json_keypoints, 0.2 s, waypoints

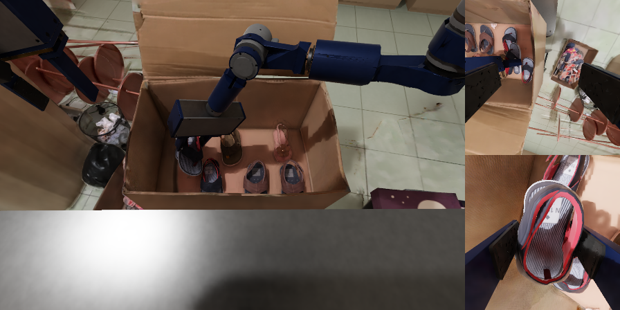R 420 117 102, 1 46 -89, 32 -85 -43, 54. L 370 274 351, -1 -17 -99, -5 98 -17, 85. Base. Head 0 63. Camera 119 0 628, 45 0 -89, 0 -100 0
{"right": {"points": [418.0, 62.5, 208.7, 407.9, 148.4, 117.7, 431.3, 86.0, 86.1]}, "left": {"points": [370.5, 294.4, 469.6, 366.7, 325.7, 342.4, 372.3, 221.9, 360.4]}, "base": [0.0, 0.0, 0.000], "head": [-0.001, 1.098]}

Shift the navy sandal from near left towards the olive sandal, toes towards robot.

{"right": {"points": [401.7, 83.4, 195.9, 395.8, 149.6, 94.6, 401.9, 120.1, 80.5]}, "left": {"points": [370.5, 294.6, 469.7, 366.7, 326.1, 342.4, 372.4, 221.9, 360.5]}}
